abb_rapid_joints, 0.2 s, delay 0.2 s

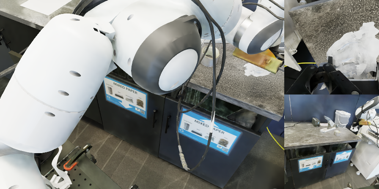R joints -11 43 1 -80 -1 146 -11, 809 -156 134, 36 -7 -93, 1 100 -7, 60. Camera 50 -275 726, 47 44 -76, 68 -73 0
MoveAbsJ [-11.5,43.1,0.7,-80.3,-1.0,146.1,-10.8], vmax, fine, tool0;
g_MoveTo 60.1;

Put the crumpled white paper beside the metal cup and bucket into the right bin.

MoveAbsJ [-11.4,43.7,0.6,-80.0,-1.0,146.1,-10.4], vmax, fine, tool0;
g_MoveTo 21.1;
